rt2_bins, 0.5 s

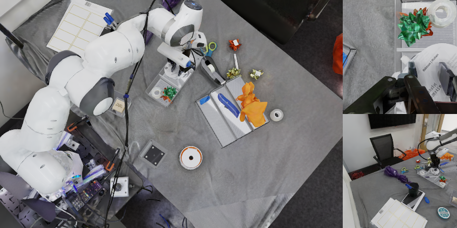R 631 -52 127, -37 -15 -92, -11 99 -12, 33. Camera 264 -367 1351, 17 16 -97, 70 -72 0

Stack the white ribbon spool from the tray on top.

0 97 81 137 134 138 131 254
